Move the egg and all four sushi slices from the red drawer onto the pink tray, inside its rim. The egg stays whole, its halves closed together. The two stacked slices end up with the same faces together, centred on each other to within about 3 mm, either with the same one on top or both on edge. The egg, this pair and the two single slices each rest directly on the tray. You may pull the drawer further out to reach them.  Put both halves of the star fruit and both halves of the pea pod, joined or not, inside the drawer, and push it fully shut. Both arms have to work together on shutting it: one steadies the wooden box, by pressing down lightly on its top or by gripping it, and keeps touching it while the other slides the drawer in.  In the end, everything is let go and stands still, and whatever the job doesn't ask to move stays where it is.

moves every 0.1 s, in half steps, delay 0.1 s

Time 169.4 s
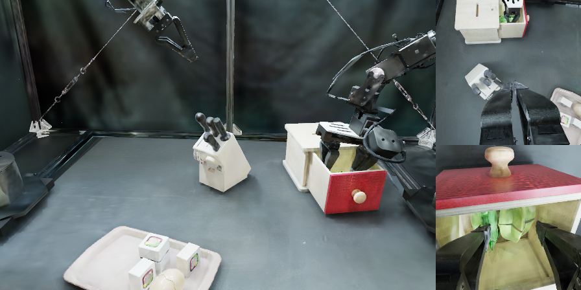C524 R563592415480598500403480486050 L491527411570571508513499401000

L514476505500498494500
L514474507500498492500
L508476505500498494500
L502474504500498492500
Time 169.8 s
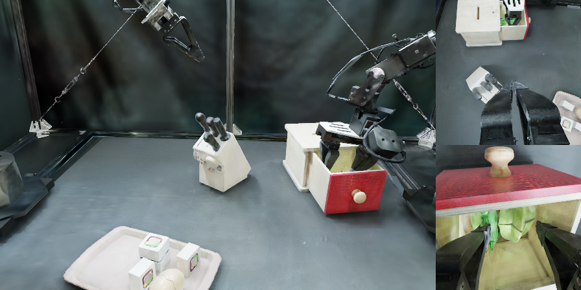C524 R563592415480598500403480486050 L494527411570571509513500401000

L500472504500500492500
L498476504500498494500
L496476504500498494500
L496474502500500494500
L496478500
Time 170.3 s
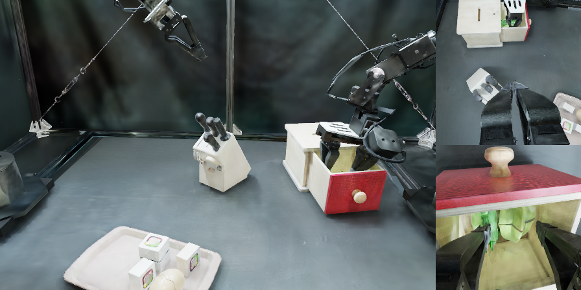C524 R563592415480598500403481486050 L494527412571570509513500401000

L496482502
L498490500
L498496502
hold
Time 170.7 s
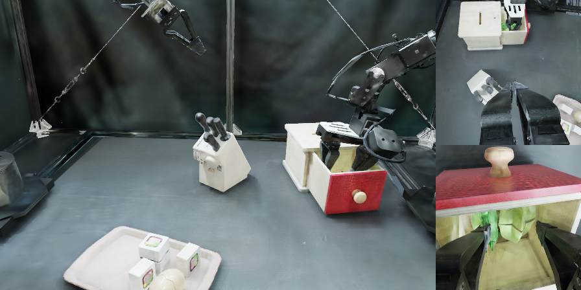C524 R563592415480598500403481486050 L494524412572569509514499401000

hold
hold
hold
R502490500502500502500 L529504508
R502480498 L557506518500496502500
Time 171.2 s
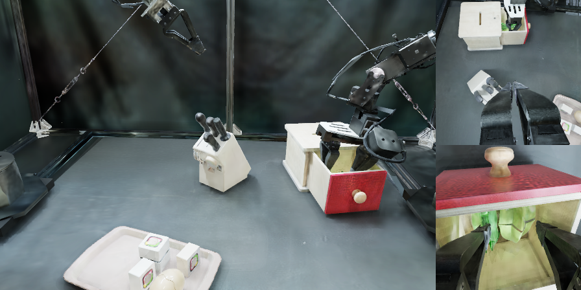C524 R563592414480598500403481486050 L494524412572569509513499401000

R502472496502500506500 L574512523
R502464496504500496500 L578516525
R500458496503500484500 L578522527498496502500
R496452498505498478500 L578520529
